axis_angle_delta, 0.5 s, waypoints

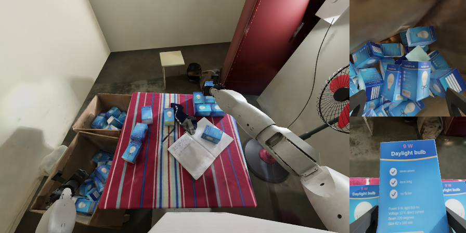R 831 -191 134, 70 -4 -71, -5 -100 0, 66. L 282 630 -26, 49 32 -81, 75 -63 21, 89. Base. Head 0 57. Camera 160 62 830, 55 0 -84, 0 -100 0

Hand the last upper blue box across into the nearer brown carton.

right position: -1.6 2.1 5.6; rotation: 0.18 -0.48 0.86 3.6; gripper: 6.3
left position: 0.3 -1.0 9.0; rotation: 0.46 -0.83 -0.32 10.3; gripper: 9.0
base: 0.0 0.0 0.0
head: 0.0 0.1
